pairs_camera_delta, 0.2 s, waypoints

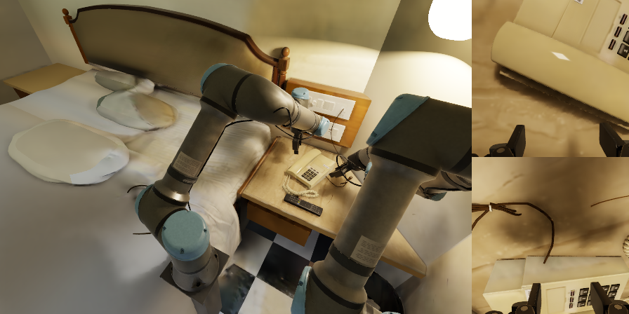R 462 72 1068, -34 39 86, -75 45 -50, 50. L 322 -43 1189, 15 77 62, -39 62 -68, 72. Camera 1044, 0 -74 -68

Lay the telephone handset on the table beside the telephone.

R: position x=+1 y=-3 z=-4 rotation rx=+0.5 ry=+0.0 rz=+0.0 grip=+1 | L: position x=+0 y=-5 z=-4 rotation rx=+0.1 ry=-2.1 rz=-1.8 grip=-1
